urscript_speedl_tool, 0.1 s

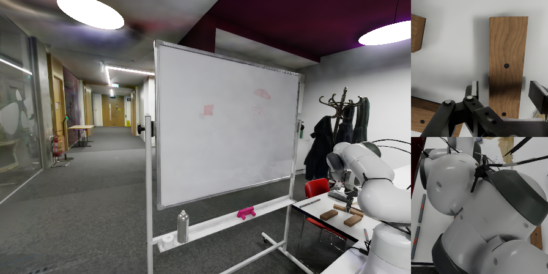R 1072 648 1126, -1 100 0, 70 1 72, 66. Camera 665, 1 13 99, 100 -4 0

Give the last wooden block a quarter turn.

speedl(in_tool([0.000, -0.003, 0.000, 0.00, 0.00, 0.00]), a=5)
rq_move(76)
